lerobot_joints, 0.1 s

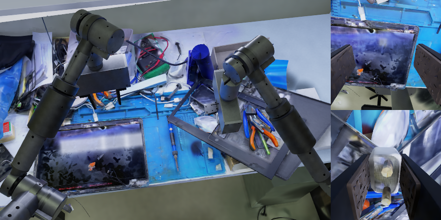R joints 139 -104 -94 -86 6 120 -58, 457 -168 108, 16 -11 -98, 99 -2 16, 26. L joints 26 112 -86 -70 -17 122 -48, 522 161 165, -1 0 -100, 8 -100 0, 62. Camera 39 61 912, 50 -7 -86, -14 -99 0
{"right_j1.pos": 138.7, "right_j2.pos": -104.2, "right_j3.pos": -93.5, "right_j4.pos": -86.0, "right_j5.pos": 6.3, "right_j6.pos": 119.8, "right_j7.pos": -57.9, "right_grip.pos": 33, "left_j1.pos": 26.2, "left_j2.pos": 112.4, "left_j3.pos": -86.1, "left_j4.pos": -70.5, "left_j5.pos": -16.7, "left_j6.pos": 121.6, "left_j7.pos": -48.5, "left_grip.pos": 80}

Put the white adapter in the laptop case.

{"right_j1.pos": 138.0, "right_j2.pos": -103.8, "right_j3.pos": -84.0, "right_j4.pos": -83.9, "right_j5.pos": 11.0, "right_j6.pos": 127.5, "right_j7.pos": -64.6, "right_grip.pos": 0, "left_j1.pos": 26.2, "left_j2.pos": 112.4, "left_j3.pos": -86.1, "left_j4.pos": -70.5, "left_j5.pos": -16.7, "left_j6.pos": 121.6, "left_j7.pos": -48.5, "left_grip.pos": 80}
